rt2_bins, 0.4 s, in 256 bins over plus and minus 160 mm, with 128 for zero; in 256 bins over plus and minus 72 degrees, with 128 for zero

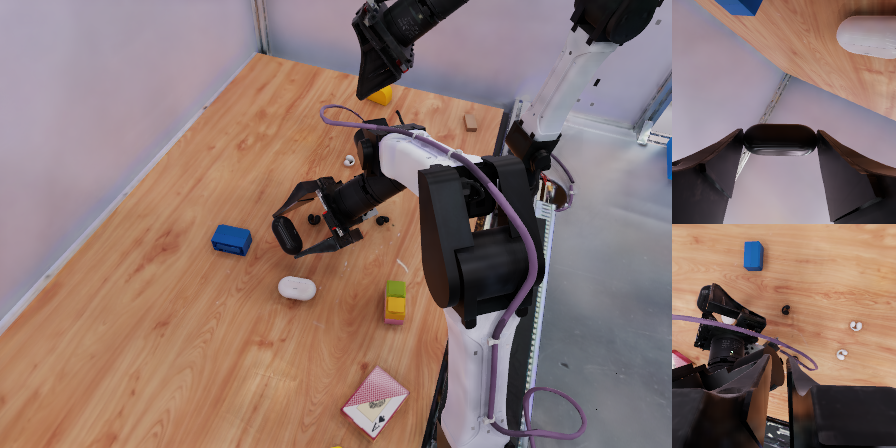R 302 -106 301, 69 25 -68, 19 -97 -16, 17. L 346 76 130, 68 39 -62, -72 51 -47, 68. Camera 128 441 700, 22 -57 -79, -93 -37 0

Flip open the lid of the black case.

0 116 169 115 123 126 138 254 101 70 161 176 131 91 107
